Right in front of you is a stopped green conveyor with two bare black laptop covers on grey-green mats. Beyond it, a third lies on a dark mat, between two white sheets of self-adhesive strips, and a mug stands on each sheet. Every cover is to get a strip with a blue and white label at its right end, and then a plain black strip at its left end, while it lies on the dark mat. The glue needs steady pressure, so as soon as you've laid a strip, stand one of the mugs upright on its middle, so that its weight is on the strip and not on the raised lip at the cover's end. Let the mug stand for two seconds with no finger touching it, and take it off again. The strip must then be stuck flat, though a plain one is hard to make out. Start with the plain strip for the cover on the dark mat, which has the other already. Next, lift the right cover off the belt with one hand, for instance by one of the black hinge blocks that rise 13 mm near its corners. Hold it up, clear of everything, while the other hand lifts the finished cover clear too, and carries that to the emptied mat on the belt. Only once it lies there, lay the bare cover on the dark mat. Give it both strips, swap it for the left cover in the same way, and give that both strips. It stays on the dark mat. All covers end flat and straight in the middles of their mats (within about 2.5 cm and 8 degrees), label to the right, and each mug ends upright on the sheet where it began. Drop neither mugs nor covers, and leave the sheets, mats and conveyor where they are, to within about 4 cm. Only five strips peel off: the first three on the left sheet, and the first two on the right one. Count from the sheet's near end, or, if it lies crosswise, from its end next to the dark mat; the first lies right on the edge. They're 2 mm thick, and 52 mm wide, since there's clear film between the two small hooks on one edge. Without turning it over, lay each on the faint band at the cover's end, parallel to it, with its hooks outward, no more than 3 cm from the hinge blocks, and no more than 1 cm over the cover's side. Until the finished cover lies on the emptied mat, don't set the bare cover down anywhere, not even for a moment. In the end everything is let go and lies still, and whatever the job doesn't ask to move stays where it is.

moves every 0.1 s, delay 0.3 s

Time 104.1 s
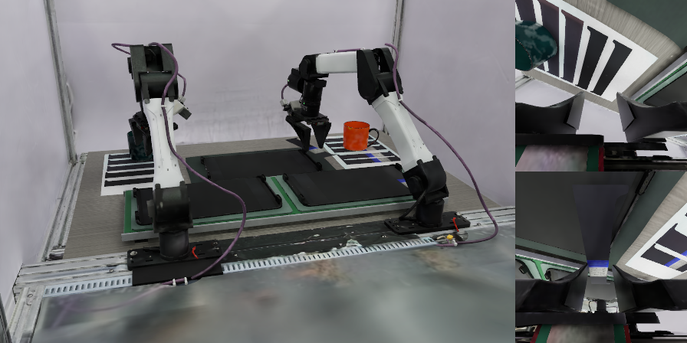C522 R540625603492599509587503550051 L417618579501598522555518418064

R493487504505515498490 L484532507492521504500
R504486504504509498490 L492535508491514501500
R508484508505505498490 L496536506491508499500
R507484510506503499490 L498531502493504498500
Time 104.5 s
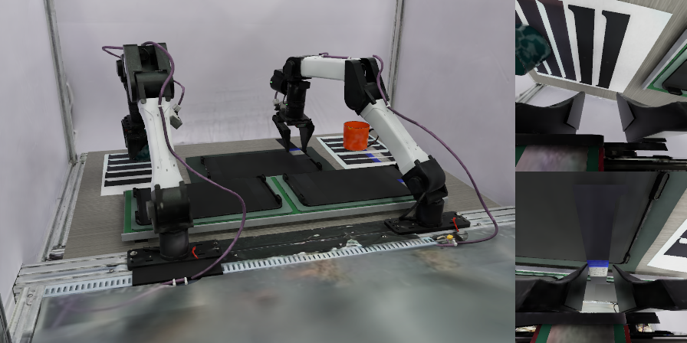C522 R529626602494599510596503529051 L409621576500598517531517406064

R507485510506502499490 L500525500494502498500
R506487509506501499490 L500525500494501497500
R505488507505501500490 L501530499493501497500
R503488506504501501490 L501535498492501496500
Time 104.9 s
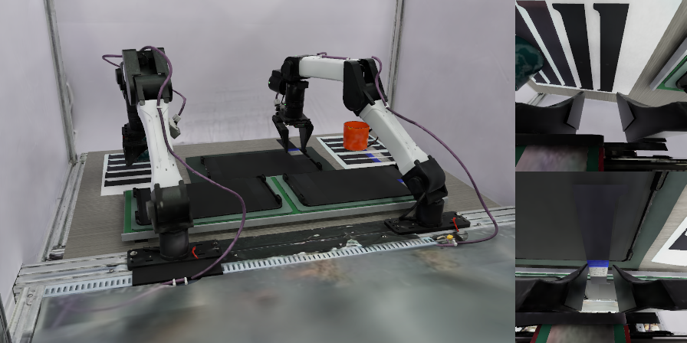C522 R530625602496599512596501527051 L409626577501599513526513404064

R501489503503500502490 L502534498492501496500
R499489502503500502490 L502532498492501496500
R498489501502499502490 L502527499494500497500
R498491500 L502525499494500497500
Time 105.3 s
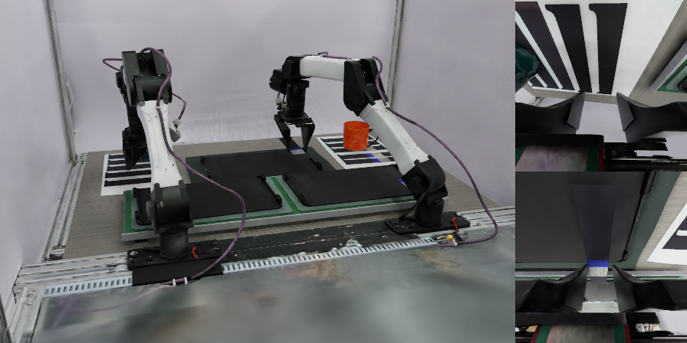C522 R531625604498599513597499525051 L409630577502599510526509404064

R498494500 L502524498494500497500
R499498499 L502526498494500497500
L502528497493500496500
R499501498 L502526498494500497500
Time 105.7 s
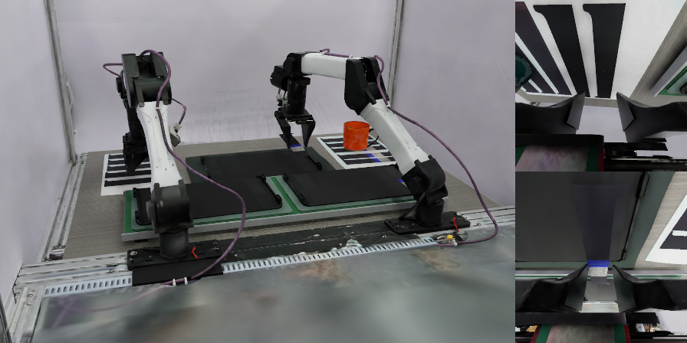C522 R531623604496599516597500525051 L409633576503600508525507404064

R499501498 L502523498495500497500
R499502498 L502519499495500497500
R499502499 L502518499496500497500
R499502499 L502518499496500497500
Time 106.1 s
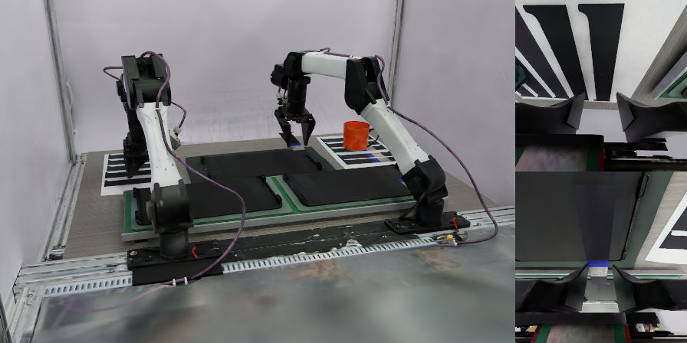C522 R531622604496599516597500525051 L409635576504600505526504403064

R499502499 L503518498496500497500
R499502499 L502516498496500497500
R499502499 L502510499497500498500
R499502499 L501502500
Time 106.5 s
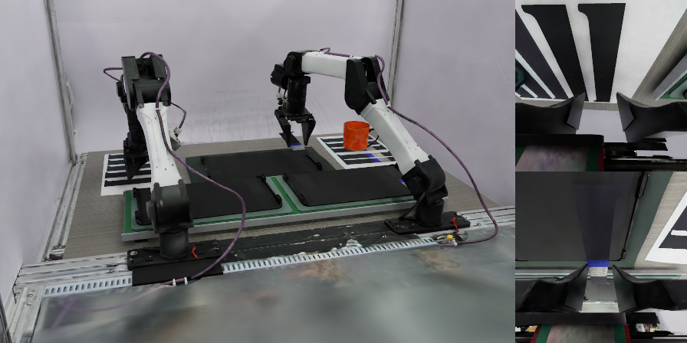C522 R531622604496599516597500525051 L409637576504600504526503403064

R499502499 L501498501
R499502499 L502497500
R499502499 L502498499
R499502499 L502498499
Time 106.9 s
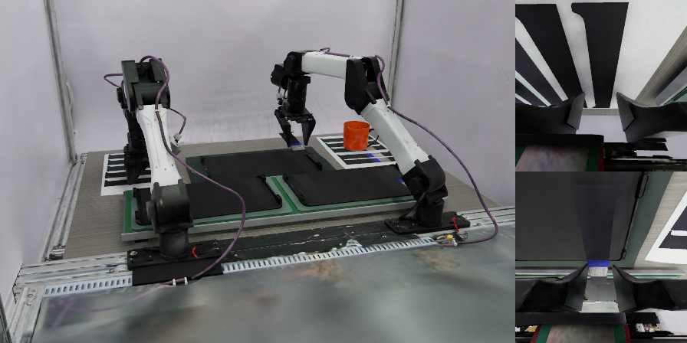C522 R531622604496599516597500526051 L409640576505600502526501403064

R499502499 L501498499
R499502500 L501498499
L501498499
L501498499
L500498500
L500498500
L500498500
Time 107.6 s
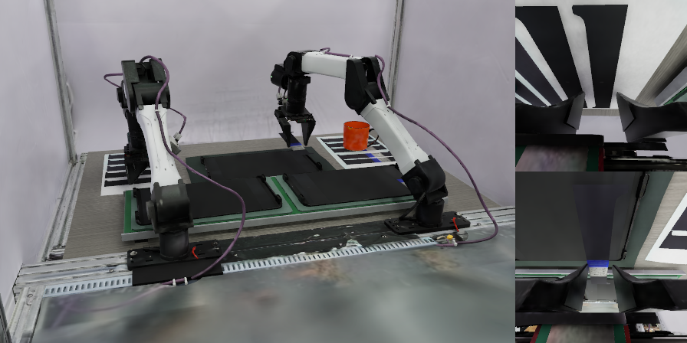C522 R531622604496599515597500526051 L409640576506600502526500403064

L500498501
L499498500
L499498500
R500502499 L499498501
R501503499
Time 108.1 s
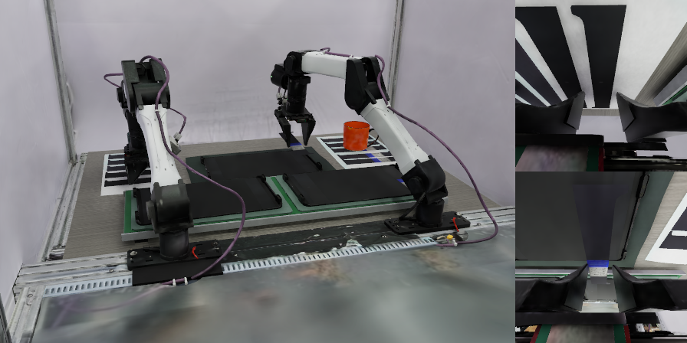C522 R531622604496599516597500526051 L410640576506600501526500403064

R501503499
R501503499
R501503499
R501503499
R504510506
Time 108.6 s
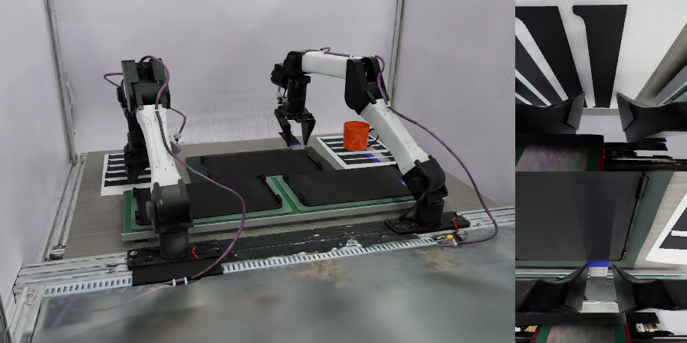C522 R531622604496599516597500526051 L409640576506600502526500403064

R507517513498500499490
R509526520
R511531526
R512526525499501501490
R508519523
R502513520502499503490
R499512517502499503490
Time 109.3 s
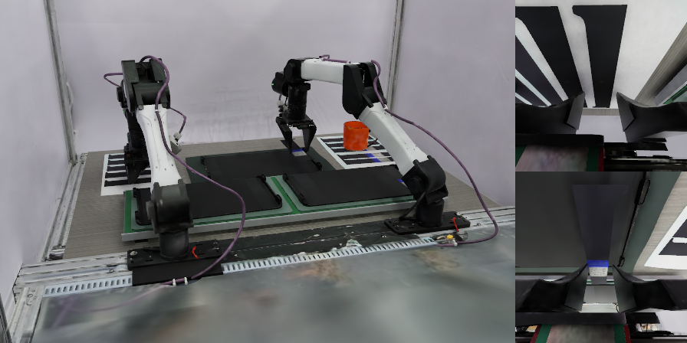C522 R534631608499599511597498526051 L409640576506600502526500403064

R499514514
R500513511
R501510511
R501510510501500501490
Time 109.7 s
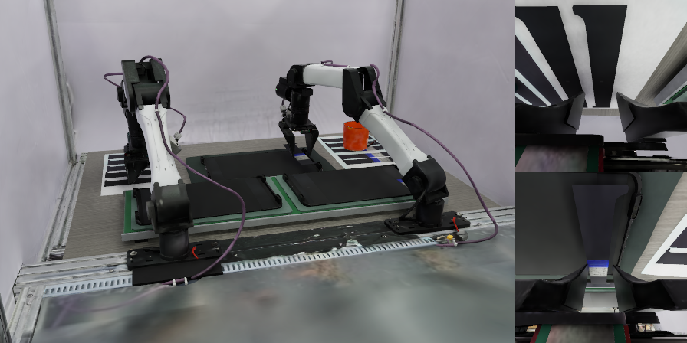C522 R535635611497599510596500526051 L409640576506600502526500403064

R501512507499500500490
R502513506
R502510506
R503505504
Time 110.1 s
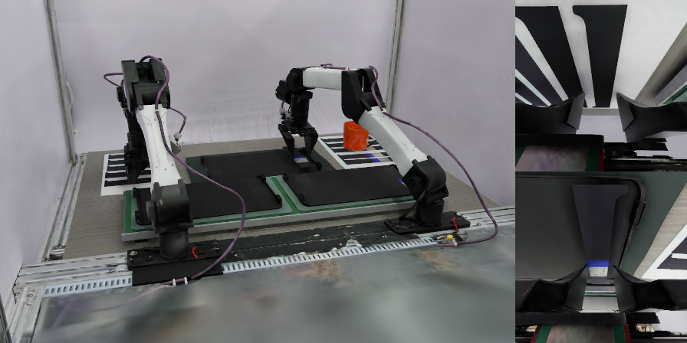C522 R534637613497599511596500527051 L409640576506600502526500403064

R503501505
R503501505
R503501505
R503501505
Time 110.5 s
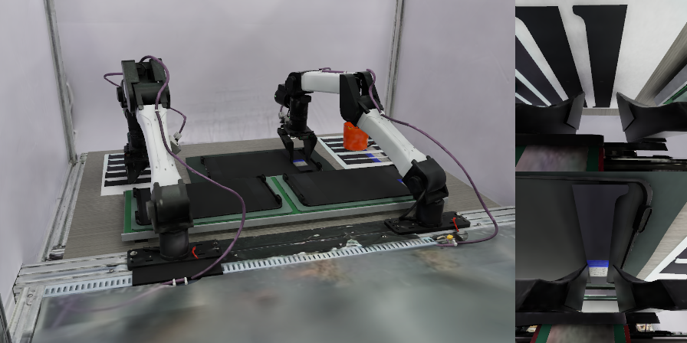C522 R534639613497599510596500527051 L409640576506600502526500403064

R503501505
R502501504
R500501502
hold
R498500500
R498499500
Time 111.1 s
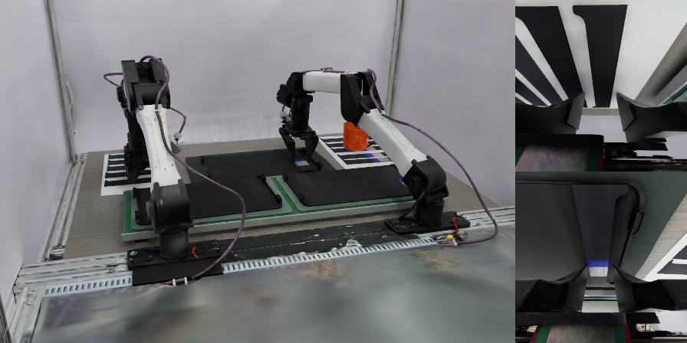C522 R535639614497599510597500526051 L409640576506600502526500403064

hold
hold
hold
hold
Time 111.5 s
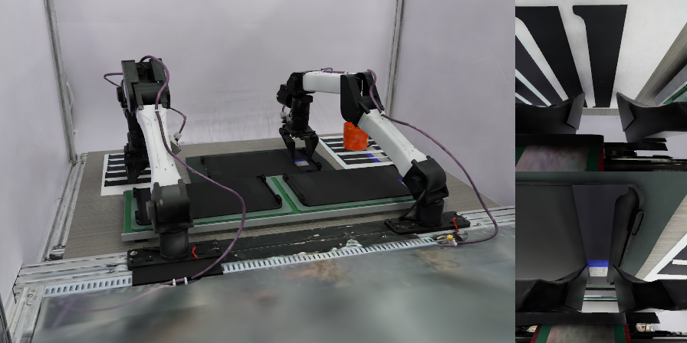C522 R535639614497599510596500526051 L409640576506600502526500403064

hold
R499500499500500499514
R499500499500500499506
hold
R502500499499501499495
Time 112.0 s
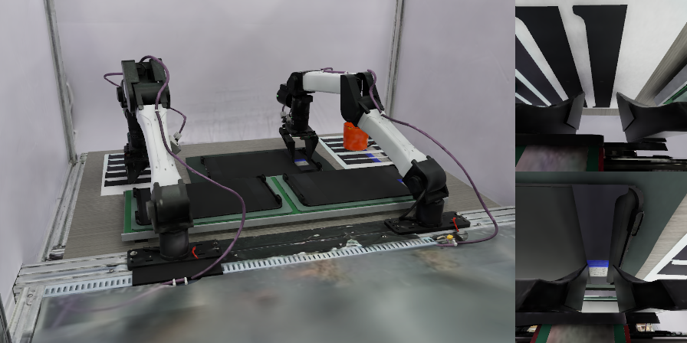C522 R535639614497599511596501526052 L409640576506600502526500403064

R502500498
R502500499
R501501498
R501487499503500501500
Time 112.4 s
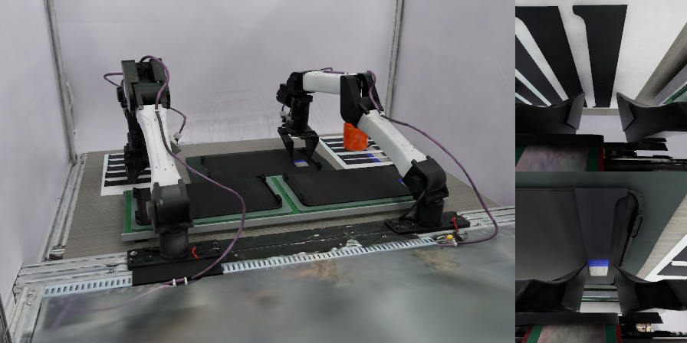C522 R535639615496599511596501526056 L409640576506600502526500403064

R499473500506500504500
R501452502510500506500
R500429507515501508500
R509429518517501508486
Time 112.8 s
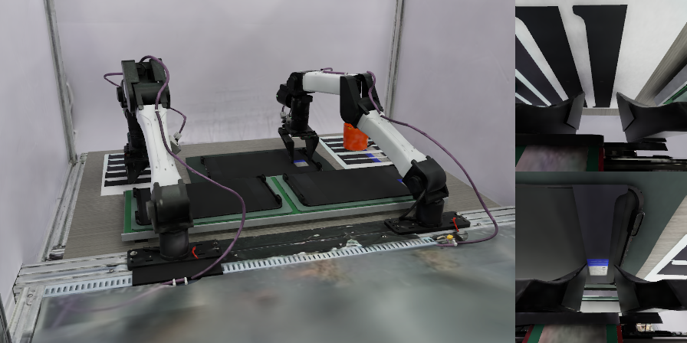C522 R536640614497600509596500526056 L409640576506600502526500403064

R520439526516501506486
R531455531514501503490
R531471530510501501500
R535475531511501500500
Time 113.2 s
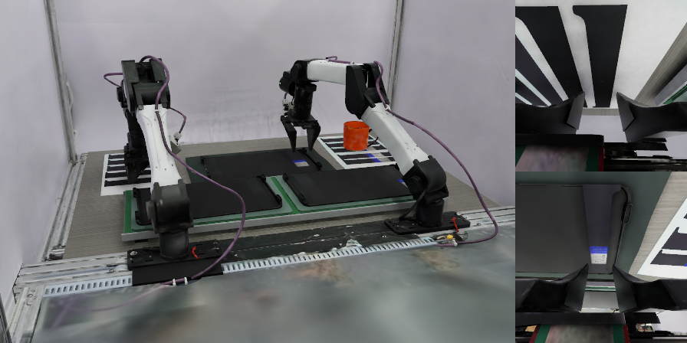C522 R536625614492598518596503527042 L409640576506600502526500403064

R534474532512500500500
R536477532512499500500
R530476529512499501500
R532474532514499502500
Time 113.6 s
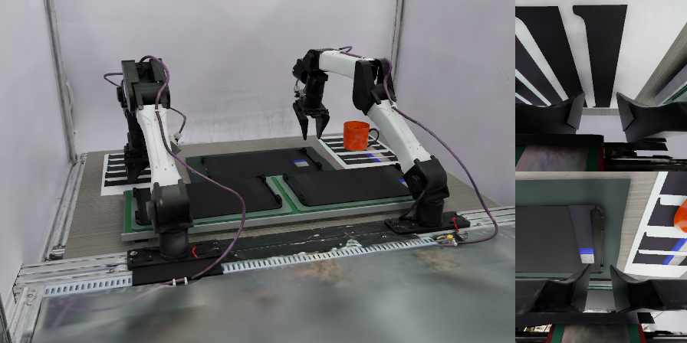C522 R546622622492597523597502524042 L409640576506600502526500403064

R532471534515499503500
R535468536517498503500
R528468532516499504500
R528467532517499504500
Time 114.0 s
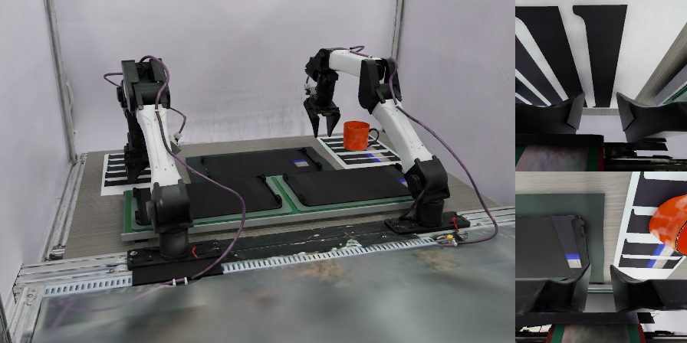C522 R557621630493596528597500524042 L409640576506600502526500403064

R524468531517498505500
R522469529517497505500
R521469528516498505500
R515470523515498504500
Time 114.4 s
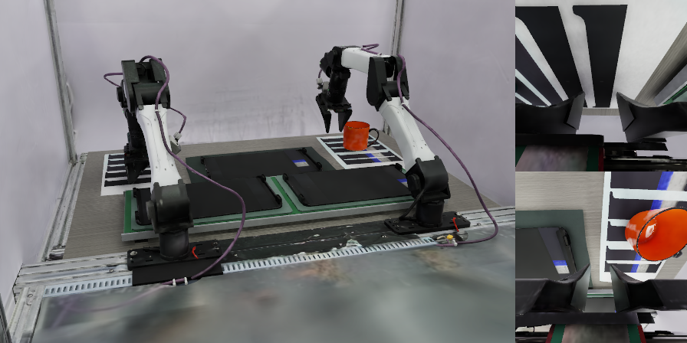C522 R566619637492593535597499523042 L409640576506600502526500403064

R511470521514498504500
R508471518512498504500
R507471517511498504500
R508470517511499504500
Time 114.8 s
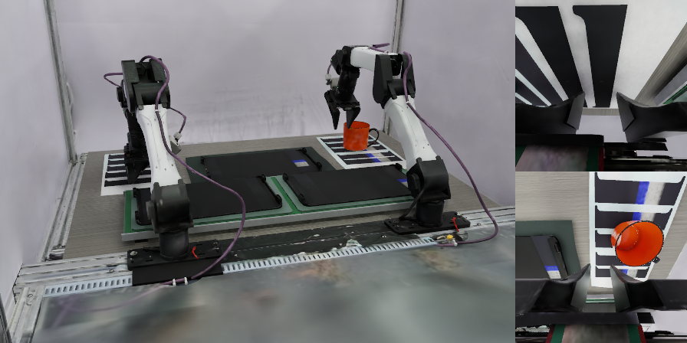C522 R571618642492591540597499523042 L409640576506600502526500403064

R509470518511499504500
R508473517510499503500
R508476516509499503500
R507480514508499503500
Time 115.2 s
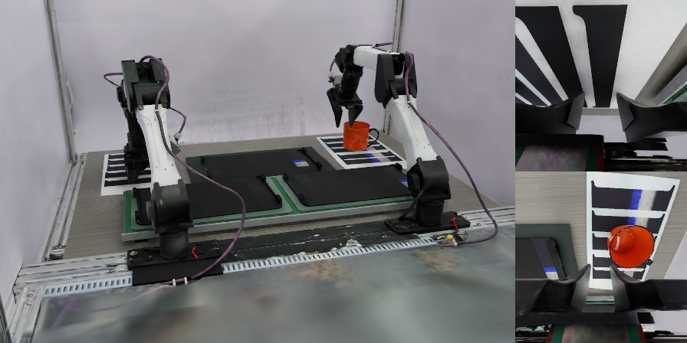C522 R573616644490590543597499524042 L409640576506600502526500403064

R506487510506499502500
R504492508504499502500
R502492507504499502500
R501492507504499502500
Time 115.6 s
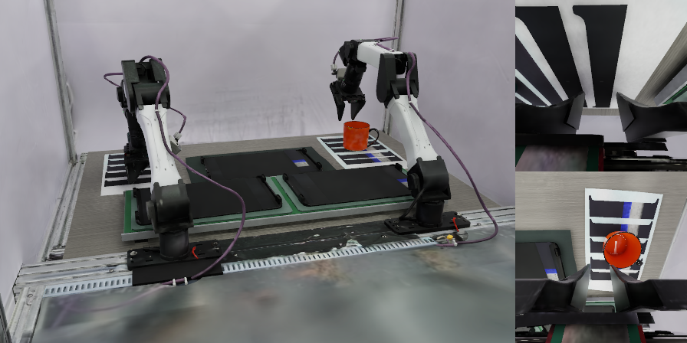C522 R575612646489588547597499524042 L409640576506600502526500403064

R502492507504499502500
R502492507504499502500
R502492507504499502500
R501492507504499501500
R500492506504500501500
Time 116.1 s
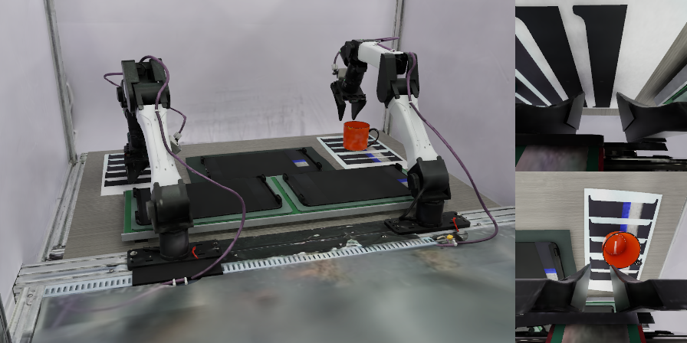C522 R576612647488588547597500524042 L409640576506600502526500403064

R498493505503500501500
R498494503
R498495501
hold
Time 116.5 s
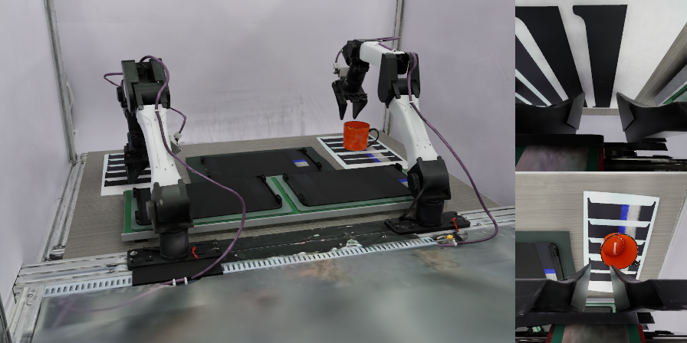C522 R576612648488587548597500525042 L409640576506600502526500403064

hold
hold
hold
hold
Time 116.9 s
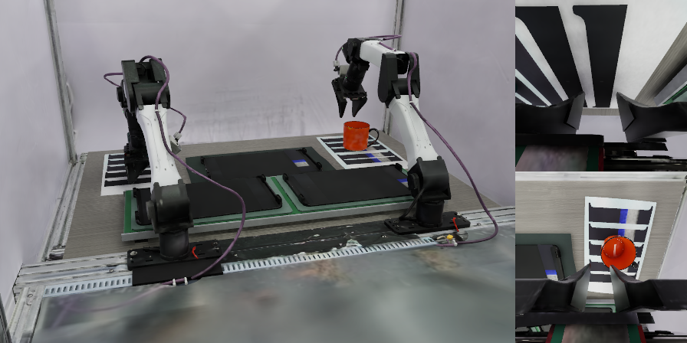C522 R576610648487586550597500525042 L409640576506600502526500403064

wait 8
R500511506
R499520512501500500500
R499520513
R498528513
R498531511
R499534510
R499530510
R499524510500500500500
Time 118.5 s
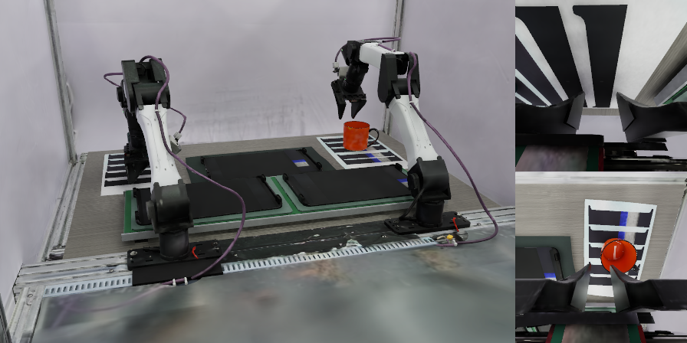C522 R576614650487585551597500525042 L409640576506600502526500403064

R499522510
R499523508
R500527506
R500529505
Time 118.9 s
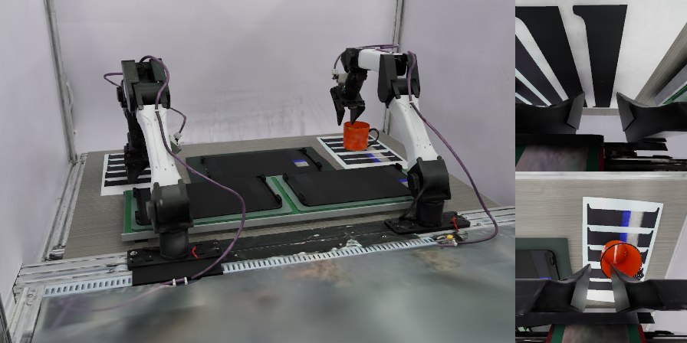C522 R575618652487585552597500525042 L409640576506600502526500403064

R500528505
R500524505
R500521505
R500519504
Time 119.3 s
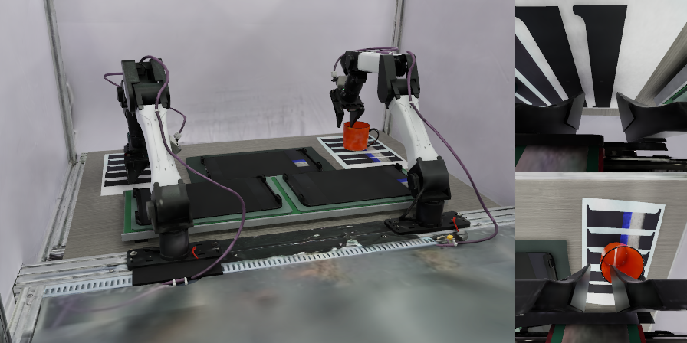C522 R575621652487585551597500525042 L409640576506600502526500403064

R500517503
R500517503
R501517503
R501516502
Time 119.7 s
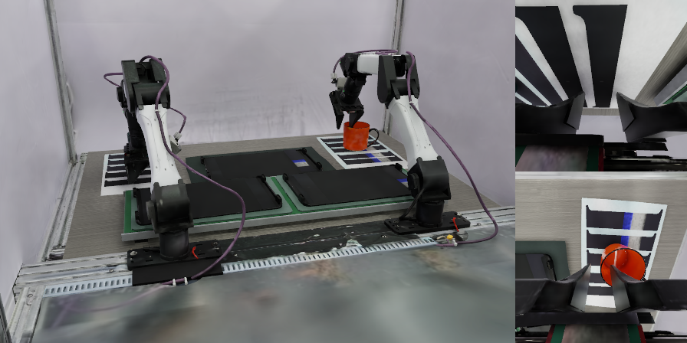C522 R575622653487585552597500525042 L409640576506600502526500403064

R501510501
hold
R501496501
R501496501
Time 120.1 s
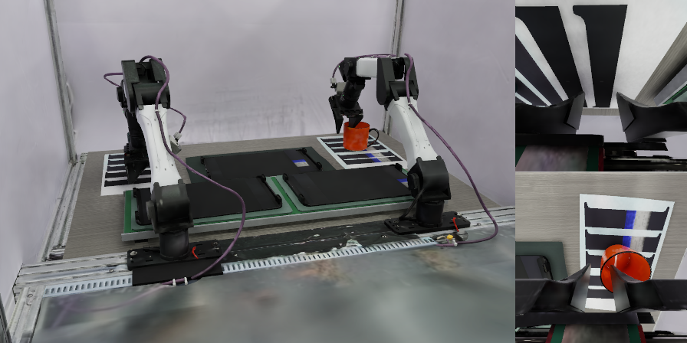C522 R575627653487586549597500525042 L409640576506600502526500403064

R501496500
R501496500
R501496500
R501496500
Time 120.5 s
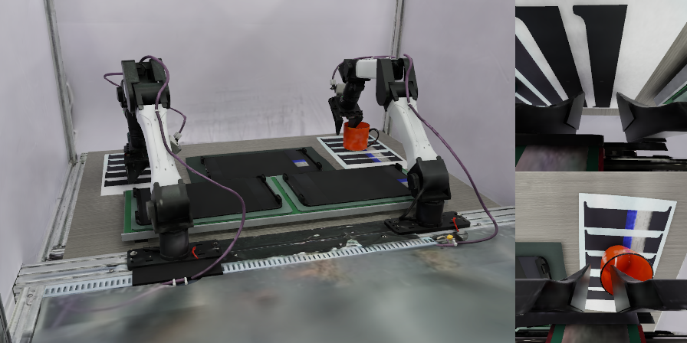C522 R575627654487586550597500525042 L409640576506600502526500403064

R501496500
R501496500
R501497500
R500497500
R500497500
R500497500
R501497500
R500497500
R500497500
R500497500
R500497500
R500497500500500500460
R500497500500500500460
R500497500500500500473
R500498500500500500495
R499498500500500500495
R499498501501500500495
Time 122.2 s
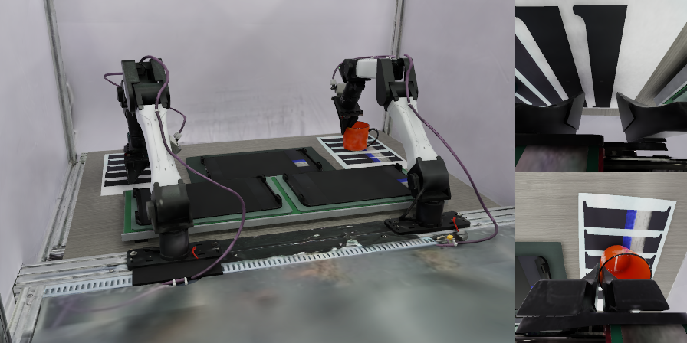C522 R575627653487586549597500525005 L409640576506600502526500403064

R500484501
R500471501503500500495
R500451500507500501495
R501441499509500501495
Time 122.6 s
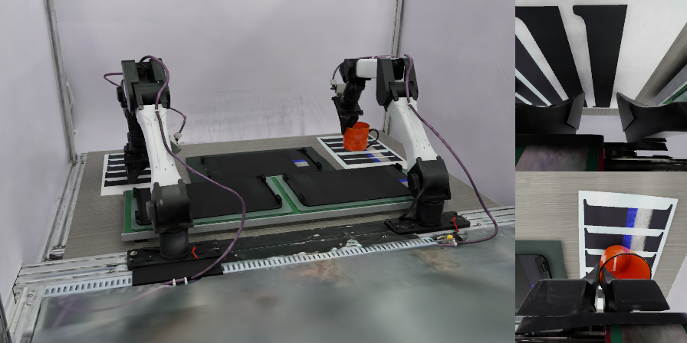C522 R575625652487587548597501525005 L409640576506600502526500403064

R490448488506500501495
R478447482505500501495
R470450480505500501495
R461460476504500500495
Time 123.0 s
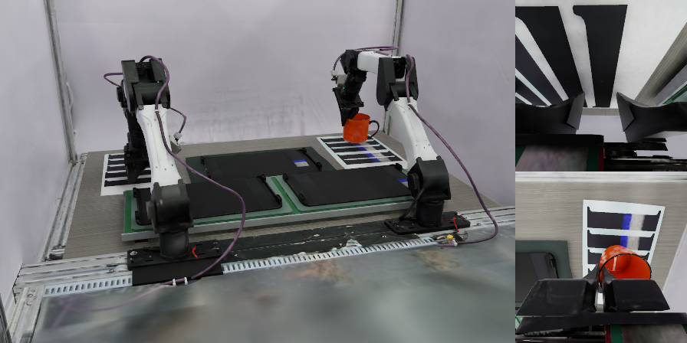C522 R575616652486585550597501525005 L409640576506600502526500403064

R457472474502501499495
R458482473500502498495
R473488479500503498495
R477492480500504497495
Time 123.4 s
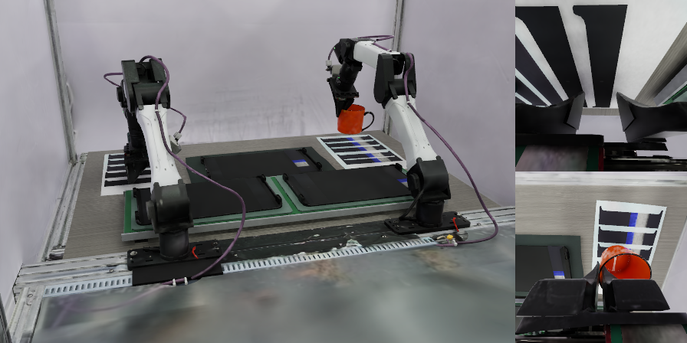C522 R565608646483585551596502528005 L409640576506600502526500403064

R475491480501505498495
R473492478501505497495
R479490481502505497495
R472489479503503498495
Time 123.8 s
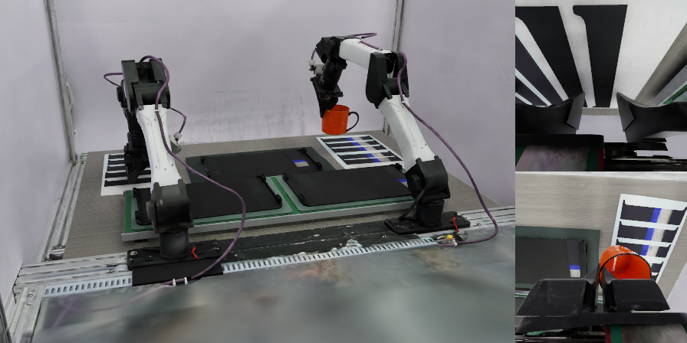C522 R553609640483586547596503529005 L409640576506600502526500403064

R471490478503504498495
R468490476504504498495
R478489483504505498495
R476490481504504498495
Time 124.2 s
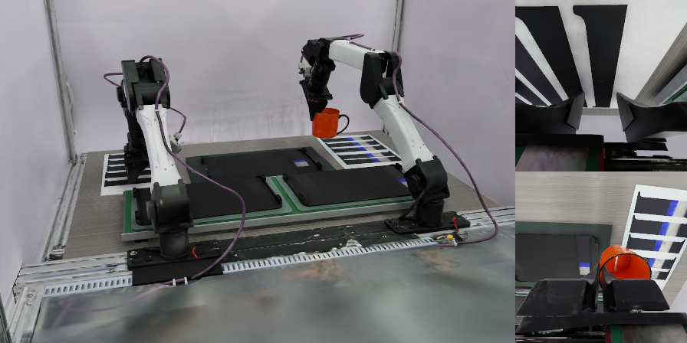C522 R543610633484588545596502529005 L409640576506600502526500403064

R474489482505504499495
R471491479505505499495
R479491484505505498495
R479501484504504498495
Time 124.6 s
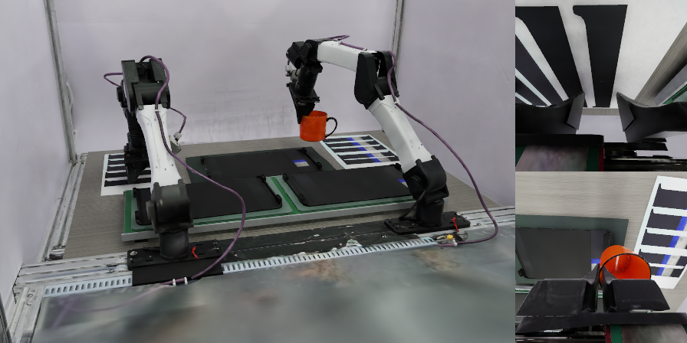C522 R533610626484588545596502529005 L409640576506600502526500403064

R480509485504504498495
R482515487504505498495
R489517494505505499495
R495511503507505500495
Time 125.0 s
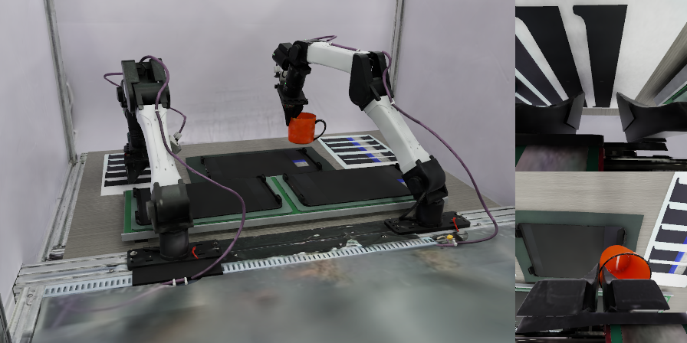C522 R523612619484588545596502529005 L409640576506600502526500403064

R498506508508504501495
R499500509509503501495
R500493510510503502495
R500488508509503501495
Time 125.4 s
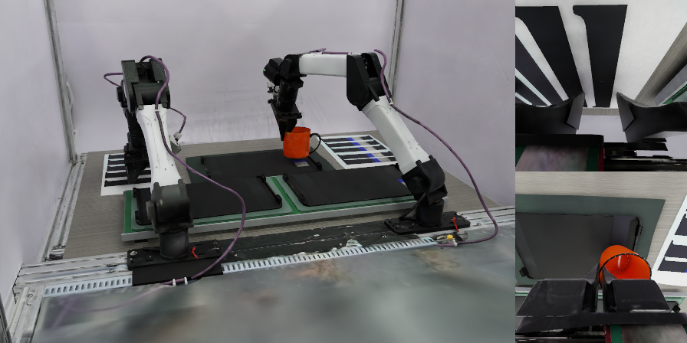C522 R521622615487590542596500528005 L409640576506600502526500403064

R501484508509503501495
R501485508508503500495
R502486506507503500495
R502486506507503500495
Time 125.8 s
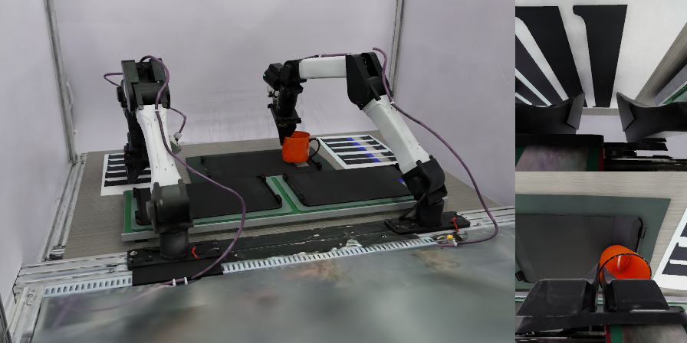C522 R520624616486589544596501528005 L409640576506600502526500403064

R502487505506502500495
R501490503504502500495
R501495502
R501505499
